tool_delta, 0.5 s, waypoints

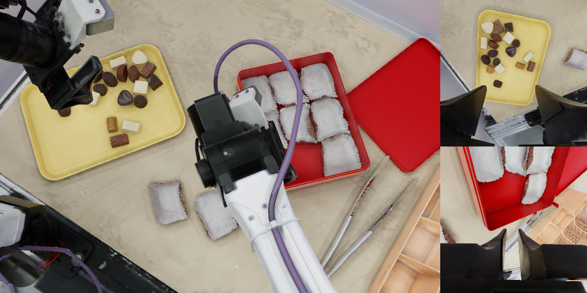R 108 643 132, 50 81 32, 80 -57 19, 19. L -238 572 280, 42 88 24, 52 -1 -85, 87. Camera 751, 0 96 27, 100 0 0

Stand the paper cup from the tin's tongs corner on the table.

R519575544493500512500
